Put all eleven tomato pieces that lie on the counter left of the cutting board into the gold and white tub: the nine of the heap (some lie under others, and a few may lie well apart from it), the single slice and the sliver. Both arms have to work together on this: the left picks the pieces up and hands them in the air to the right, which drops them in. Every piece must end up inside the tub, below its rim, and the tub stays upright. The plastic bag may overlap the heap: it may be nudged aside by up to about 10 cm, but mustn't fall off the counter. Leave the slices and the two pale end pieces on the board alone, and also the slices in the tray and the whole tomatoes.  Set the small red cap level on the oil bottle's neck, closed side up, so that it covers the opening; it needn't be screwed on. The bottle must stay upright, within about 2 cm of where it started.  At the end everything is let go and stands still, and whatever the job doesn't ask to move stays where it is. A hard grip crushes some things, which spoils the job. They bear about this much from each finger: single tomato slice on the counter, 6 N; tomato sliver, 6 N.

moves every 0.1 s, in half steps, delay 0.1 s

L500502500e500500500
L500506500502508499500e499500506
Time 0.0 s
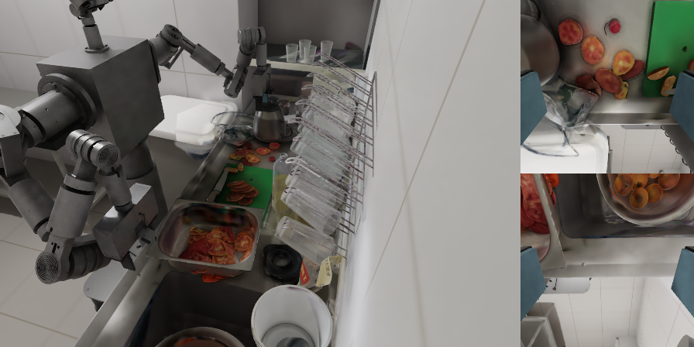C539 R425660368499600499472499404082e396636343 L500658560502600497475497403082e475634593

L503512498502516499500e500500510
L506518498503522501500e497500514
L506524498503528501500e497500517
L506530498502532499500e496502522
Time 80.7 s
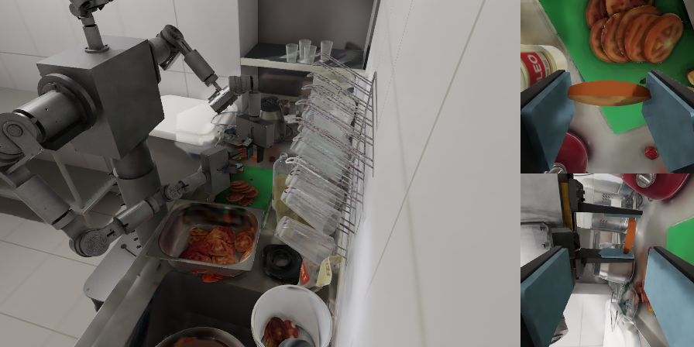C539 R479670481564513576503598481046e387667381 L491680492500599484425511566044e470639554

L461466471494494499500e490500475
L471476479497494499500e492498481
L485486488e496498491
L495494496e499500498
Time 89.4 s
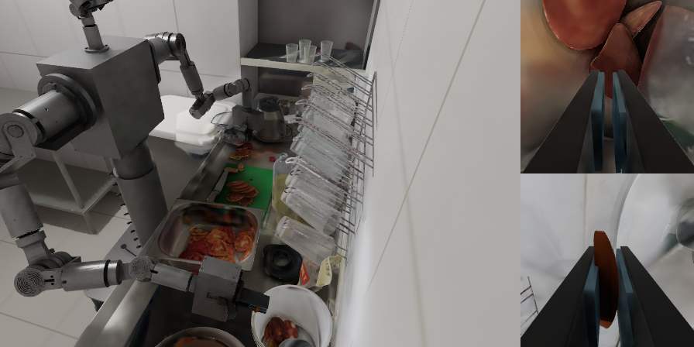C539 R502667338596520482478597493008e369662351 L484712578501600500415500553004e434670602

R518508498 L500504500
R509504499
R509506499492498506500 L498504501
R511508498487494509500 L499506498e491506487
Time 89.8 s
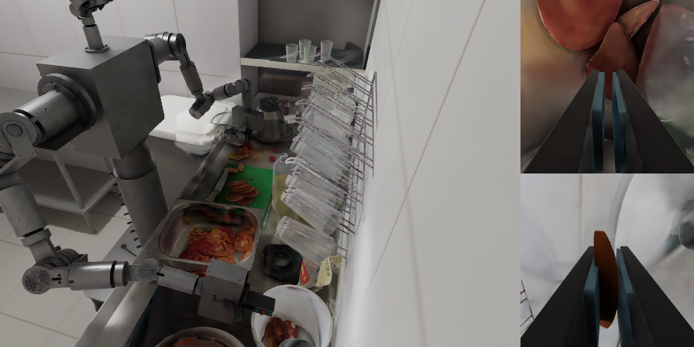C539 R506669338596521482477597492008e372661352 L483713579500600501415500553004e434671602

R509504499487494506500 L499506498e492508484
R505502497482494510500 L499508498
R504502499476490514500 L500510500
R503500498472488516500 L500510500
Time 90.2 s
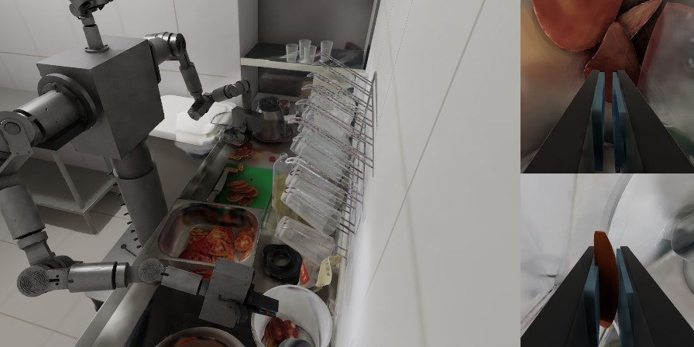C539 R507671338595526484471593478008e375656347 L483715579500600501415500553004e433671601

R503500498472488516500 L499508498
R503500498471488515500 L497508499
R502498496473488513500 L498508501
R501498497484494508500 L500506500e494506487
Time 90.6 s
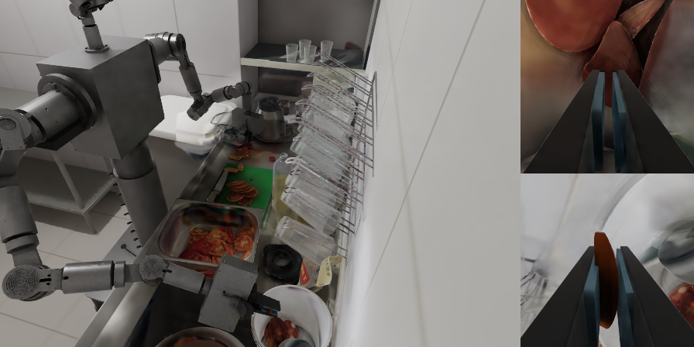C539 R508671338593535486463582456008e377646339 L483716579500600501415500552004e432672600

R503498498486494507500 L500506500e494506485
R503500501482492512500 L499506498498498501500
R502498499483494511500 L499506498
R502498499486492507500 L499506498
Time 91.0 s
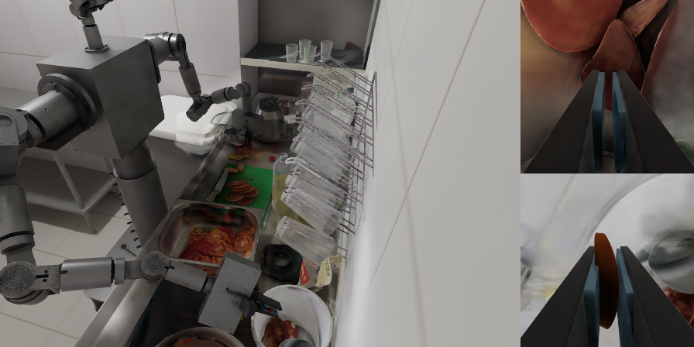C539 R508671338591540486460572444008e380638335 L483718579500600500415500552004e431673599

R502500499486492507500 L500506500
R503500498484494508500 L500506500
R502498499487496506500 L500504500
R503498501489494505500 L500504500e494504487
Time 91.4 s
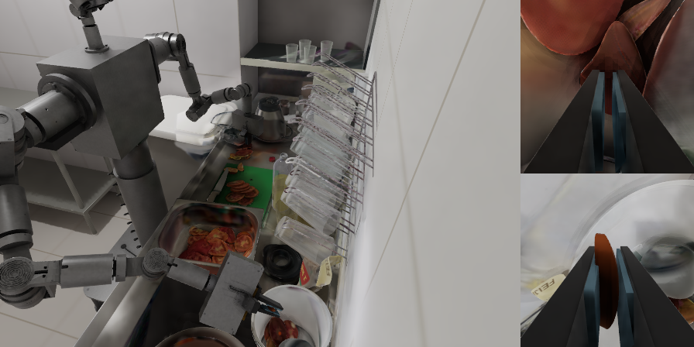C539 R509671337589544486458563434008e383633333 L483719579499600500415499552004e430673599

R503500501487494509500 L498504501e493506486
R502500499485494510500 L499504498
R503498501487494506500e507498503 L499506498
R502498499487494506500e506504506 L500506500
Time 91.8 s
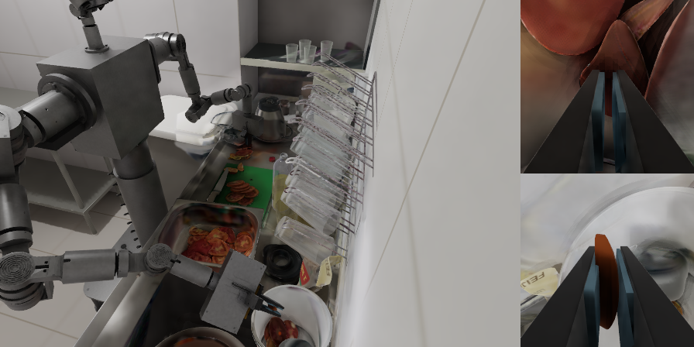C539 R509671337586548485458553426008e385629332 L483719579500600500415500552004e430674597

R501502502487494509500 L500504500
R502500499487494509500 L500504500
R503496501487494506500 L500506500
R502498499492498503500e503508505
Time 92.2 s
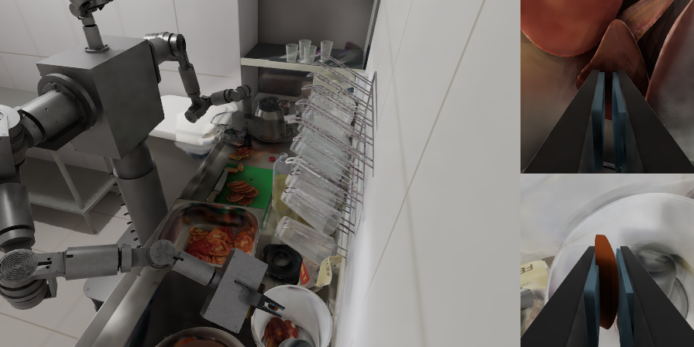C539 R509672337584552484459542419008e387627333 L483720579500600500415500552004e429674597

Re499514506 Le498504489
Le498502489
hold
hold
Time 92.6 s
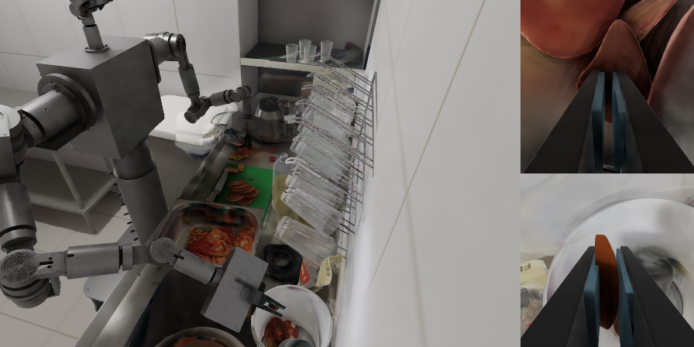C539 R509671337584552484459540418008e387628333 L483721578500600500415500552004e429674596

hold
hold
R500500500500500500538
R500500500500500500538 L500502500
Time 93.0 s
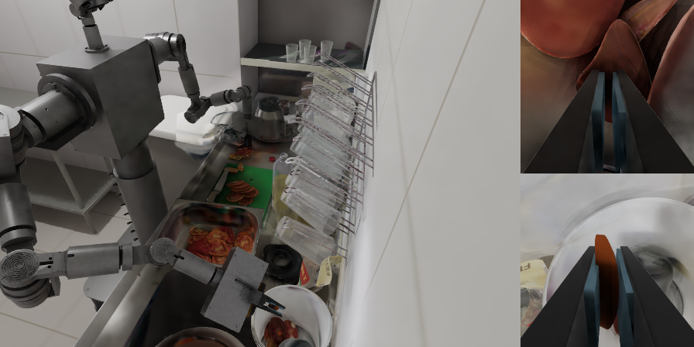C539 R509671337584552484459540418015e387628333 L483721578500600500415500552004e429674596

R500500500500500500523 L500504500
L500504500
Re496522508 L500504500
Re494524509 L500504500
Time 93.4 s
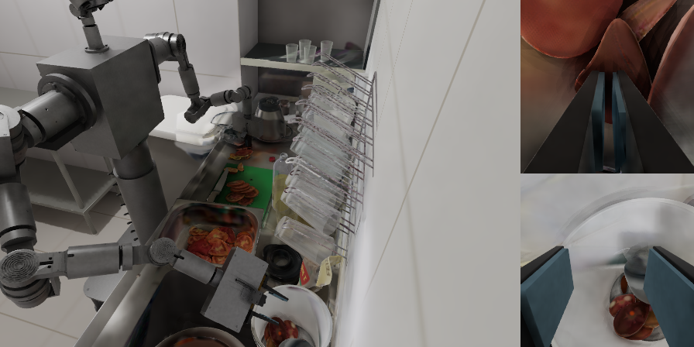C539 R509671337584552483459540418046e387628333 L483721579499600500415499552004e429674596

R499504503 L500504500
L500504500e495504486
L500504500e494504485
R500500500 L500500500
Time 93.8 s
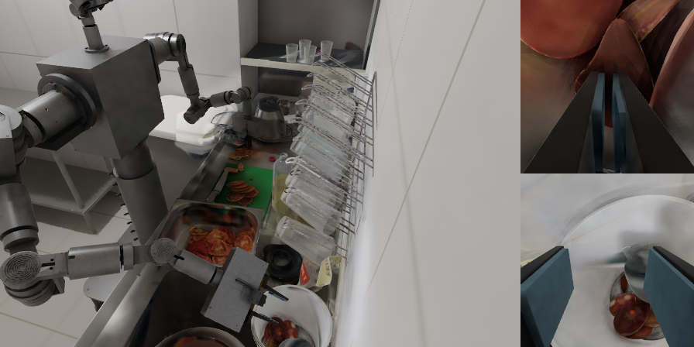C539 R509672337584552484459540418046e387630334 L483722579500600500415500552004e428675595

L500500500
hold
hold
L506500501
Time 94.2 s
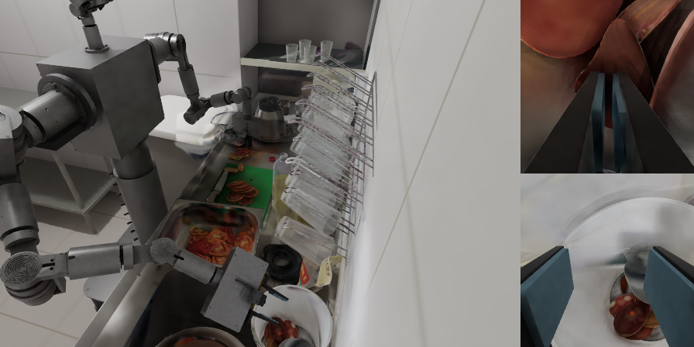C539 R509671337584552483459540418046e387631334 L483722579500600500415500552004e428675594

L511500502
L514500503
L514500503
L513500501
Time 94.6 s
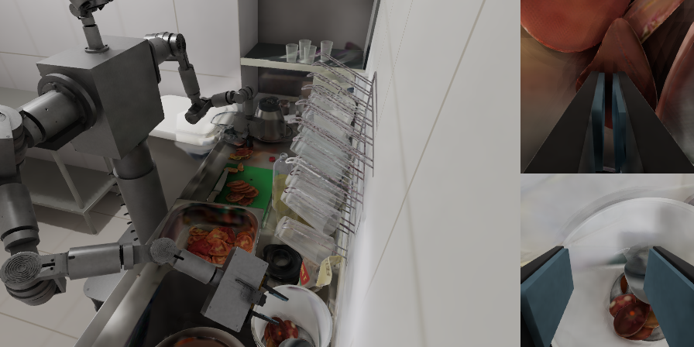C539 R509671337584552483459540418046e387631334 L485722579499600500415499552004e430674594

L511500502
L511498502
L510498500
L508500502
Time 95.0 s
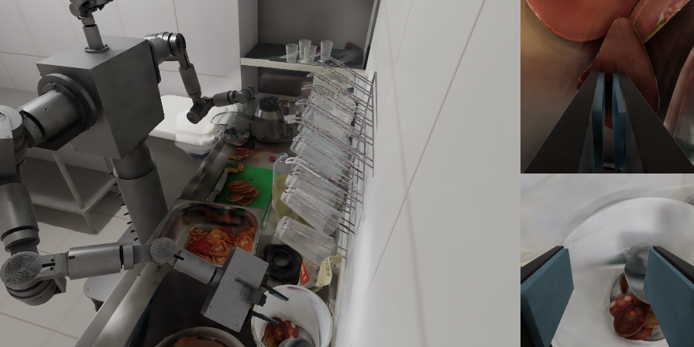C539 R509671337584552483459540418046e387631334 L487722579499600500415499552004e431673594

L508500502
L506500501
L506500501e502500489
L506500501e502500489
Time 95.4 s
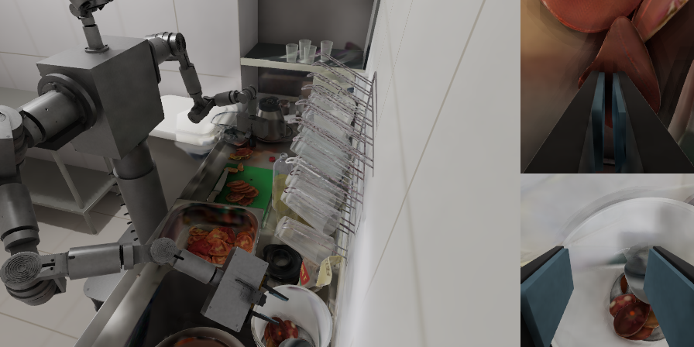C539 R509671337584552483459540418046e387631334 L489722580499600500415499552004e433673594

L504500499
L504502499
L504504499
L506502501
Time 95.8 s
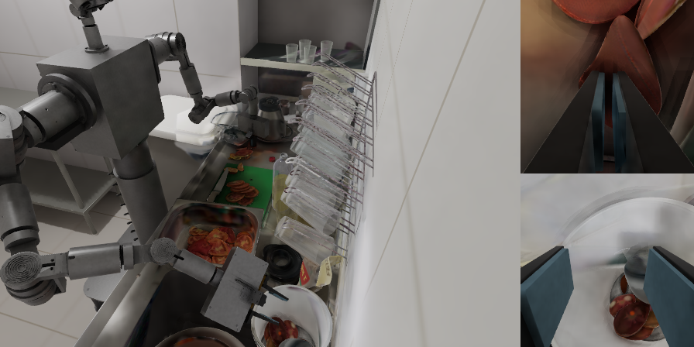C539 R509671337584552483459540418046e387631334 L490723580499600500415499552004e433673593

L506500501
L506500501
L506500501
L504500499
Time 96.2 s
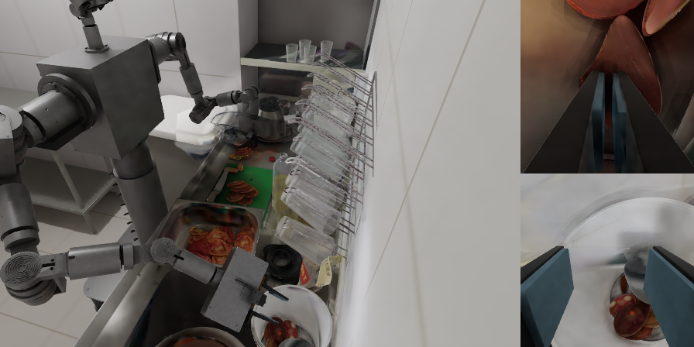C539 R509671337584552483459540418046e387631334 L491723580499600500415499552004e434672593

L504500499
L506500501
hold
hold
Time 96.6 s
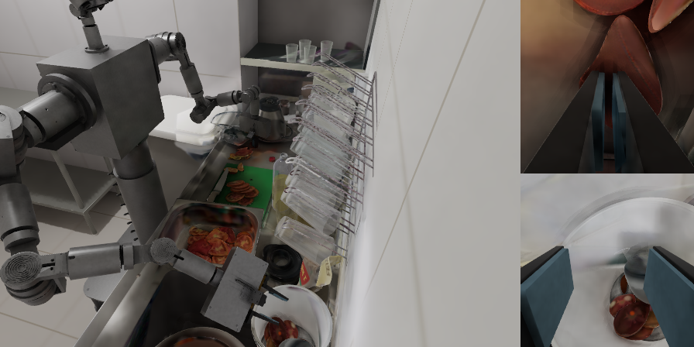C539 R509671337584552483459540418046e387631334 L492723580499600500415499552004e435672593

hold
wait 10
R493490500 L500496500500500500540
R485482503 L500492500500500500540
R483478504 L500492500500500500540
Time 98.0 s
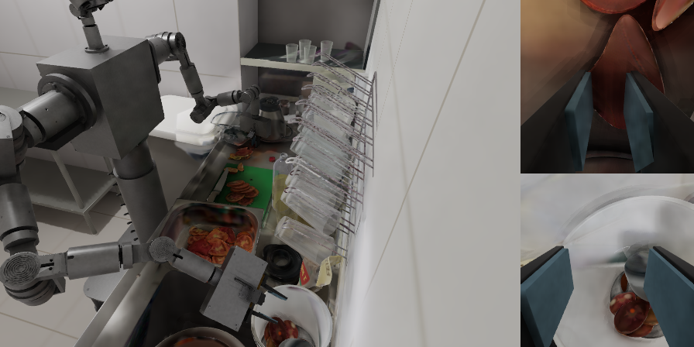C539 R508671338583553484459540418046e386631334 L492722580500600500415500552029e435672593

R484480501 L500492500500500500521
R487482502e487512499 L500492500500500500505
R488484503e488516501 L502494499
R491488504 L502496499
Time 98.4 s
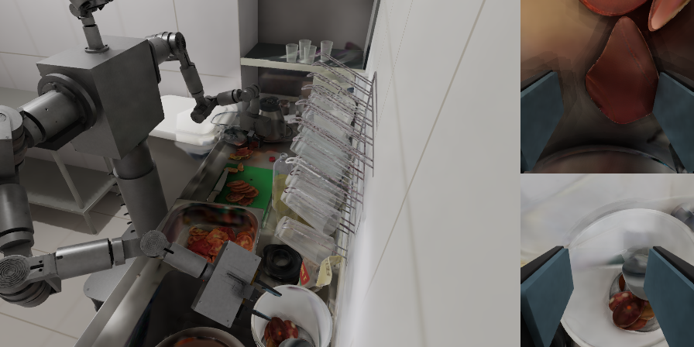C539 R505666337584552483458540418046e383631332 L492721580500600500415500552059e435672593

R491490501 L500494500
R490488500 L497494499
R491490501 L499496498
R492492503e493514504 L500496500
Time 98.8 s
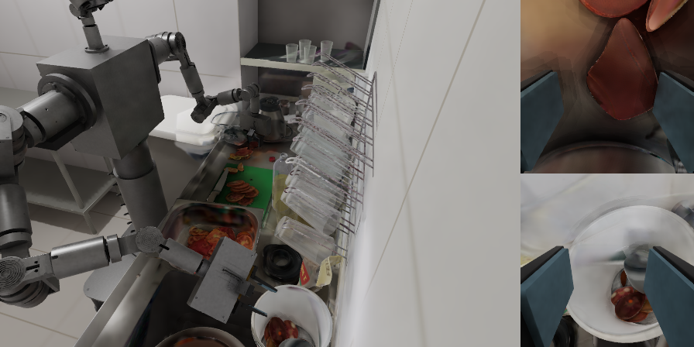C539 R503664339583553484459540418046e382631332 L492720580500600500415500552059e436672593

R494490502e494516506
R495492503 L499498498
R494494502 L499496498
R494494502
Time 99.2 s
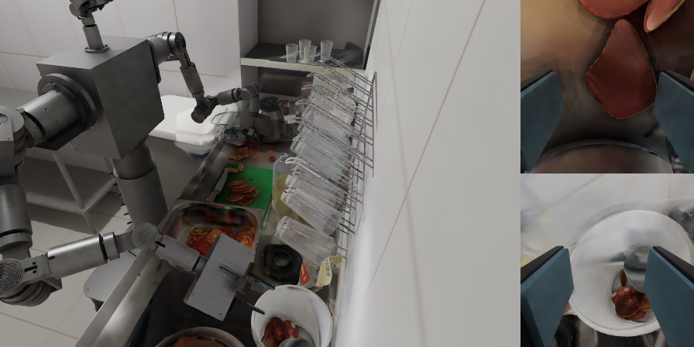C539 R502662338584552483459540418046e381633332 L492719580500600500415500552059e436672593

R496494501 L500498500
R496494501
R496496501e496514505 L498498501
R497496499e497516507
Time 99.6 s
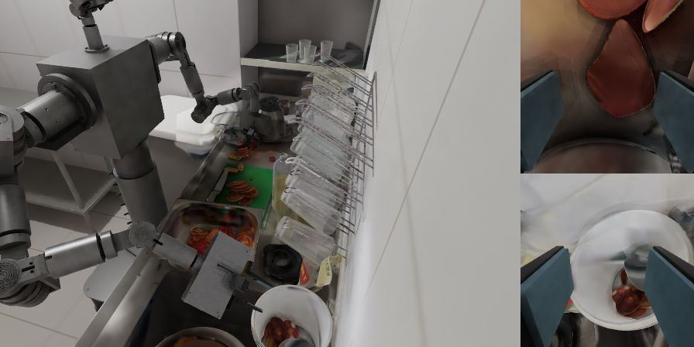C539 R500661339584552483458540418046e380632331 L492719580500600500415500552059e436672593

R498498504 L500498500
R497496502
R498496501
R498496501 L499498498
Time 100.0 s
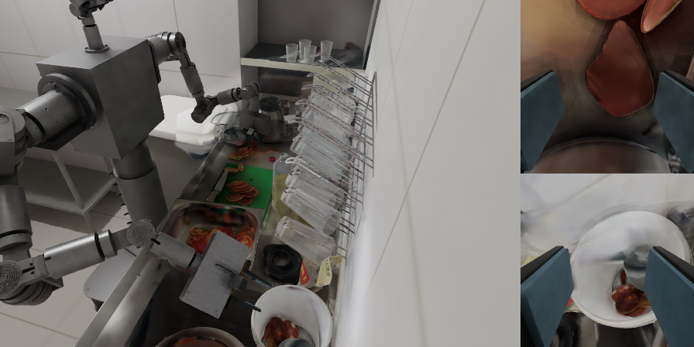C539 R500660339584552483459540418046e380634332 L492718580500600500415500552059e436672592

R497496499 Le498504489
R497496499 Le497504488
R496496501e499512506 L499498498
R497496502e499514506
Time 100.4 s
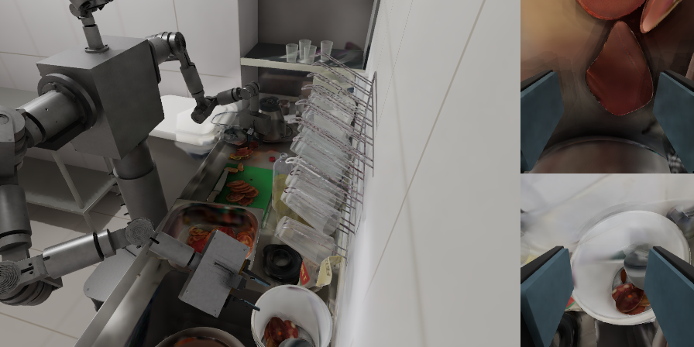C539 R499659339584552483458540418046e379634332 L492718580500600500415500552059e436672592

R499498503 L500498500
R498498501
hold
hold
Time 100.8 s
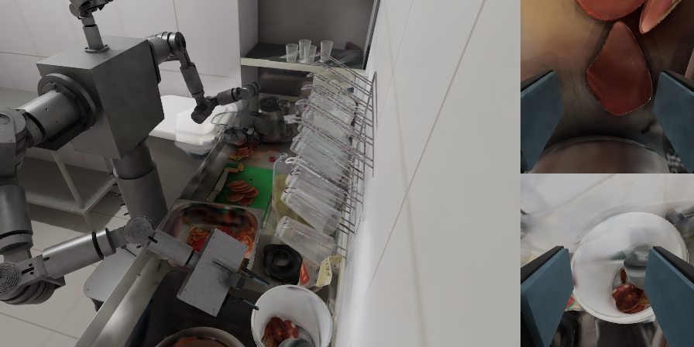C539 R499659339584552483458540419046e379635332 L492718580500600500415500552059e436672591

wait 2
L498502501499486498500
L497506502499472498500
L494506502500470500500
L494506499500470500500
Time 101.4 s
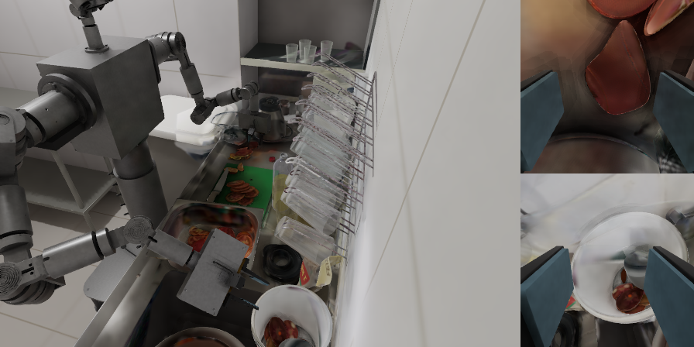C539 R499659339584552483458540418046e379635332 L492718580501600500408501540059e435673589

L496508498500470500500
L496508501500470500500
L496508501500476500500
L496508501500484500500
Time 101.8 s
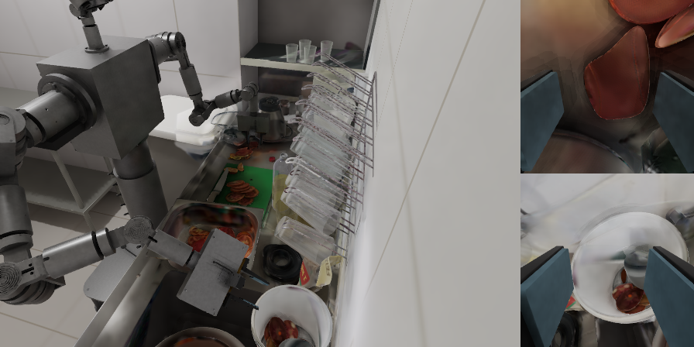C539 R499659339584552483459540418046e379635332 L491719580502600500402502519059e433674585

L496508501500488500500
L497506499500490500500
L498506501
L498506501
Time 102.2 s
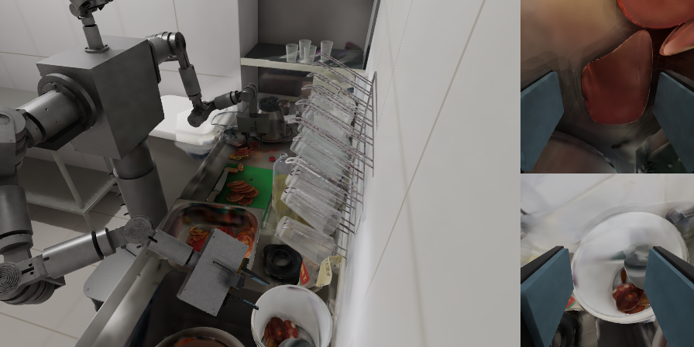C539 R499659339584552483459540418046e379635332 L491721580502600500401502510059e432674583

L498506501
L498506501
L497506499
L497506499
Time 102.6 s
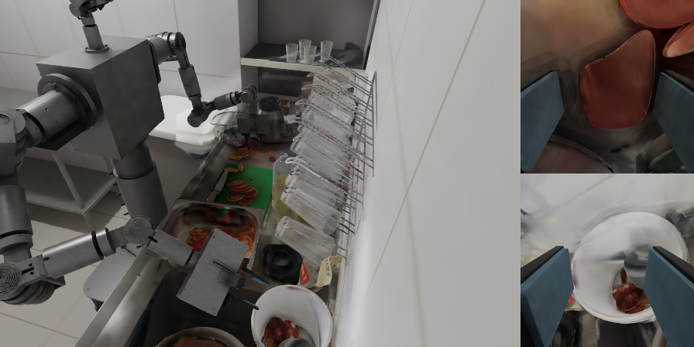C539 R499659339584552483459540418046e379635332 L491722580502600500401502510059e432674583

L498506501
L498506501
L498504501
L498504501
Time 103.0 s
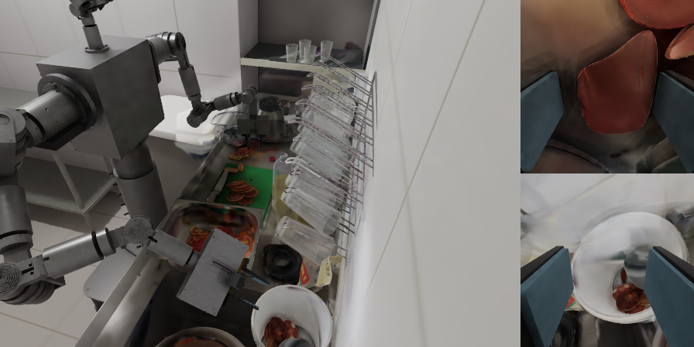C539 R499659339584552483459540418046e379635332 L491723580502600500401502510059e431675583

L498506501
L498506501
L498504501
hold
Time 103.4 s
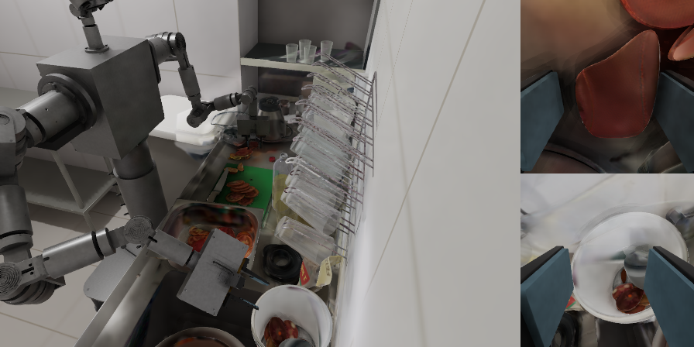C539 R499659339584552483459540418046e379635332 L491724580502600500400502510059e431675584

hold
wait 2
L500502500501500502472
L500500500501500502472
L498500501500502500487
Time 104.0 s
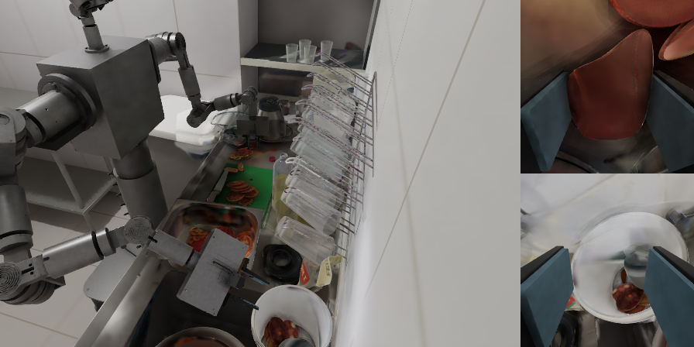C539 R499659339584552483458540418046e379635332 L489724580500600500400500510045e431675583

L497500499500500500487
L500486500500500500487
L500474500
L502456499
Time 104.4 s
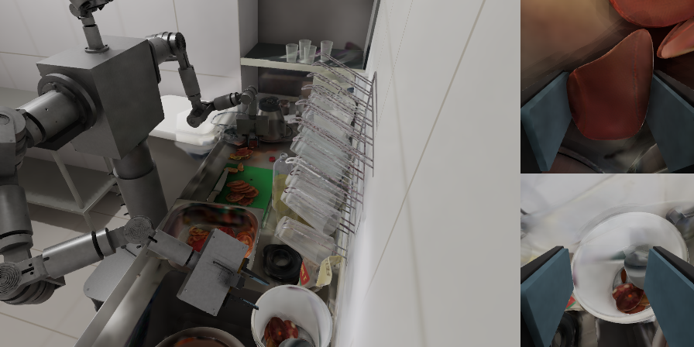C539 R499659339584552483458540418046e379635332 L489722580501600500400501510045e431674583

L502442499
L504466499
L502492499
hold
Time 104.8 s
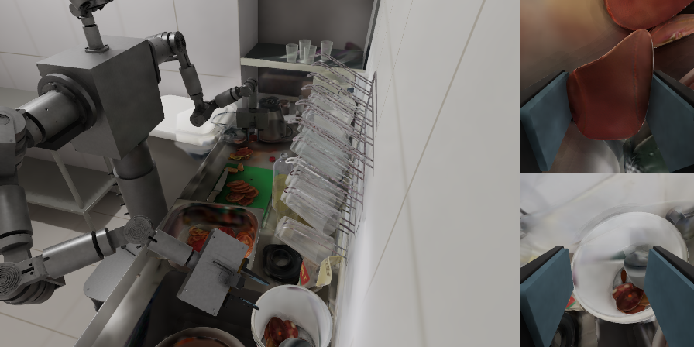C539 R499659339584552483458540418046e379635332 L490714580501600500400501510045e435673582

hold
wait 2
R505508521503496501500e506504506
R517528583514488503500e523514520
R526550661526478507500e546526539
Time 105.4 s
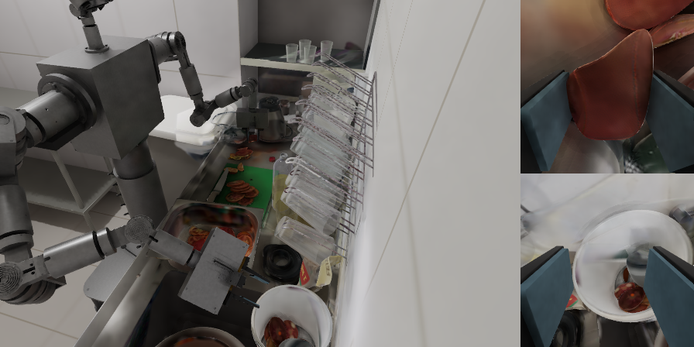C539 R500660343584553487460542419046e381636334 L490714580501600500400501510045e435673582

R526562731537470511500e562536560
R511562784543462514500e571540580
R486548816547458516500e570542593
R454530825547458519500e566538605
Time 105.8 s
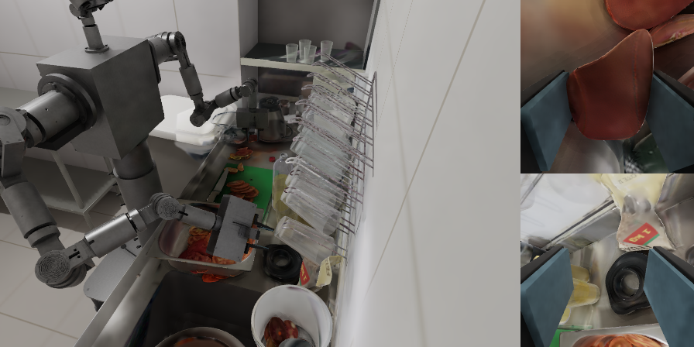C539 R503672397577559524475562426046e393644348 L490714580501600500400501510045e435673582

R429508816544458519500e557532609
R412490784539460519500e546524607
R409478733534466518500e535516595
R421476672525474512500e522510572
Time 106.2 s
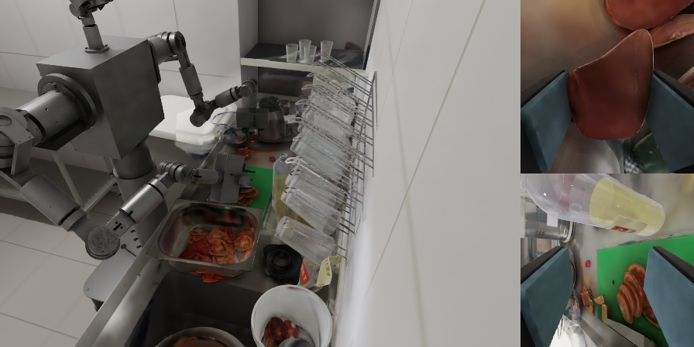C539 R487674462555554563485581443046e405650369 L490714580501600500400501510045e435673582

R449482600513484508500e513506544
R480494535505494504500e505502518
R497498507
hold
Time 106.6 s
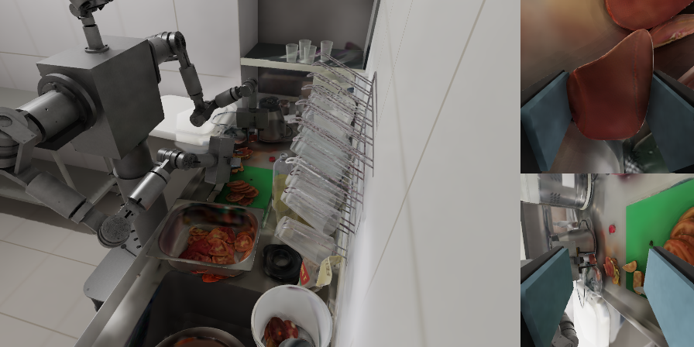C539 R478671480545551573486585450046e408651379 L490714580501600500400501510045e435673582

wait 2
L510498472494502499490e507498493
L529484396479510497490e525490473
L543460309463520496490e546478450
L535430247453528495490e557466430
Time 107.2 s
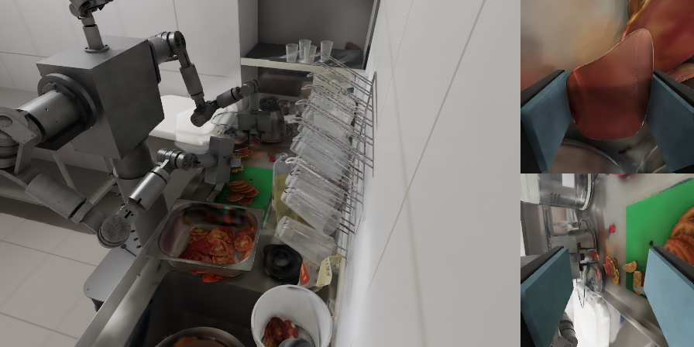C539 R478671480545551573485585450046e408651379 L493712564501599489401503515045e439671578

L508400222451534499490e562456420
L472380234456536503490e562446420
L443380276466534506490e550446428
L435402336476528507490e537452441
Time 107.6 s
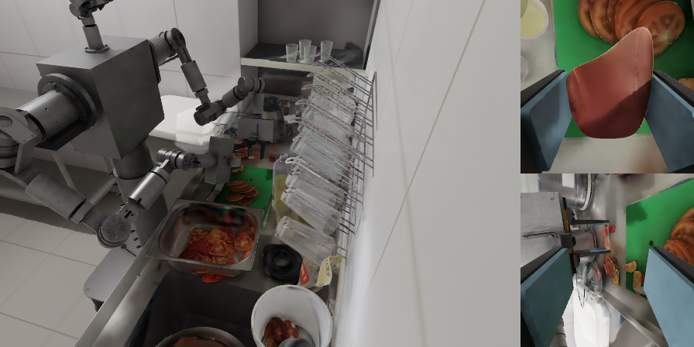C539 R478671480545551573485585450046e408651379 L491690507493590456407510536045e451662563

L457438408486518505490e521470464
L484478470496508501490e508488487
L498496497
hold
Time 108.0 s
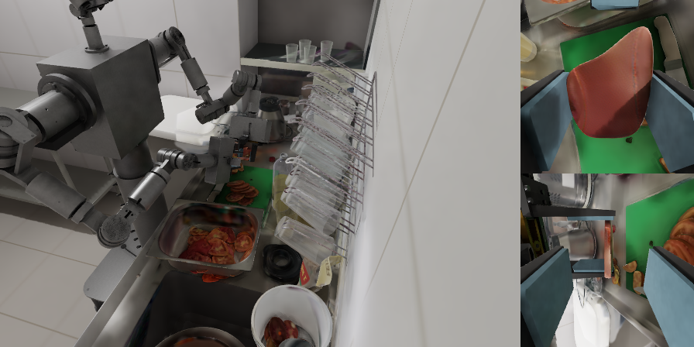C539 R478671480545551573485585450046e408651379 L484678488485585449412512546045e455656555

hold
hold
L487486477e498494479
L457456437e492480445
L452450433e491478441
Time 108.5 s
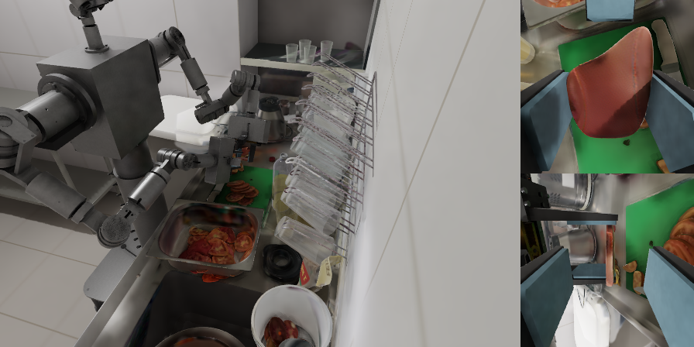C539 R478671480545551573485585450046e408651379 L481676485485585450412511545045e455655553

L478474467e495488472
L496494493
hold
hold
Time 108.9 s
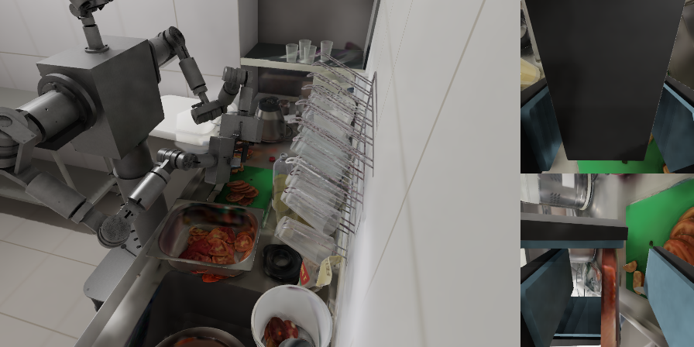C539 R478671480545551573485585450046e408651379 L476671478485584449412512546045e454653546

hold
R500500500500500500460
R500500500500500500460
R500500500500500500470
R500500500500500500489
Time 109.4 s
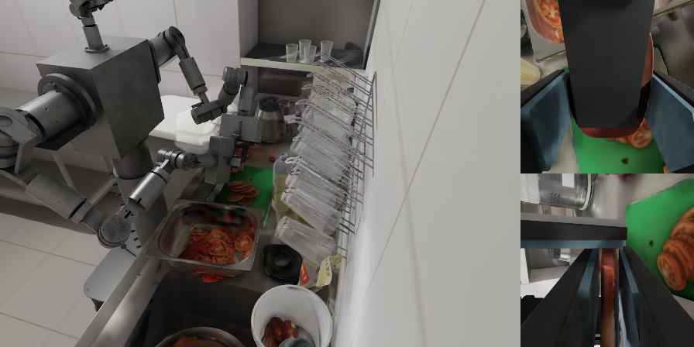C539 R478671480545551573485585450008e408651379 L476671478485584449412512546045e454653546

hold
hold
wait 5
L500500500500500500528
L500500500500500500528
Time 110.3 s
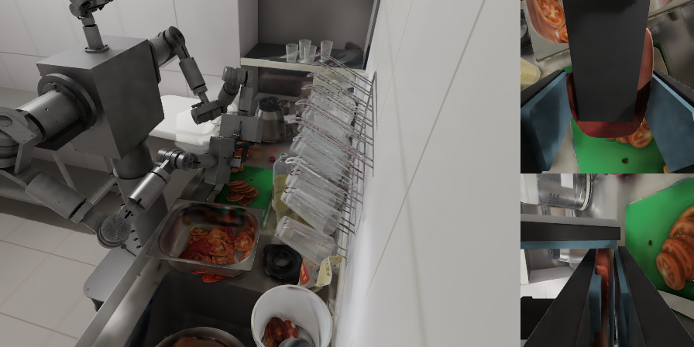C539 R478671480545551573485585450005e407651379 L476671478485584449412512546045e454653546

L502488506500500500516e525490526
L505478514e539484536
L510468525
L510460525
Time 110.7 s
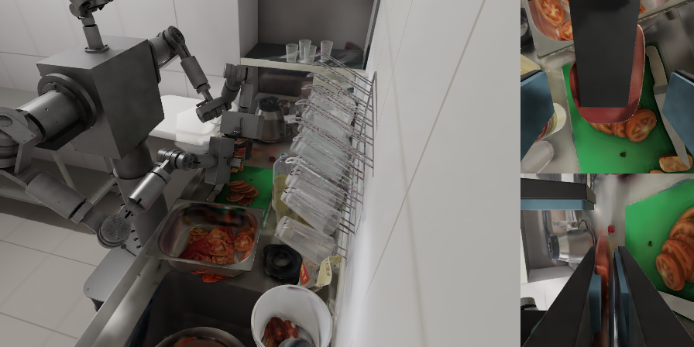C539 R478671480545551573486585450005e407651379 L477668480485585449412512546072e459651551

L506476513e524484518
L501494502e514492517
hold
hold
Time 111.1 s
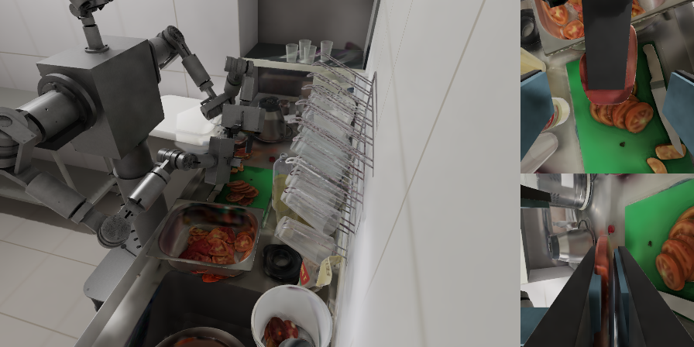C539 R478671480545551573486585450005e407651378 L478664483485585449412512546072e462648553

hold
R515502473495504496496e496500491
R557508399483512485496e486500461
R598514301467522472496e470498426
R614510211452532465496e452494400
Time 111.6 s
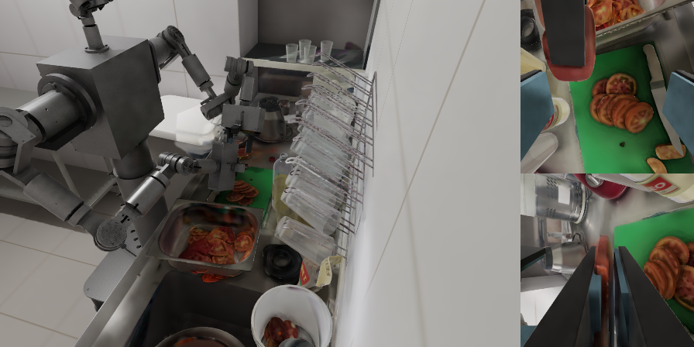C539 R486672464554553565489581442005e405651373 L478664483485585449412512546072e462648553

R598494149438538465496e437488388
R546492290463522481496e462490436
R523480280461522485496e455486436
R512456164433534480496e431476412
